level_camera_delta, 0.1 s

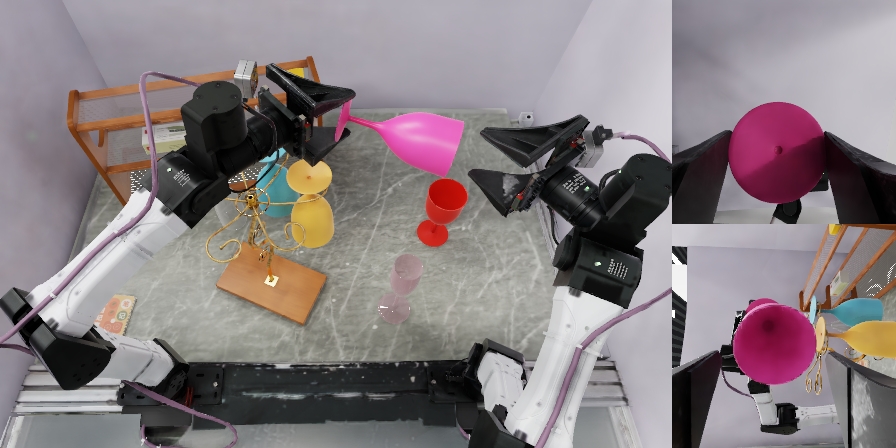R 221 492 412, -59 2 81, 9 100 4, 88. L 15 484 480, 74 5 67, 7 -100 0, 75. Camera 949, 1 86 51, 100 -2 0

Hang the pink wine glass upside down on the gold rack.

R483519480507491480494 L456493465505503514485
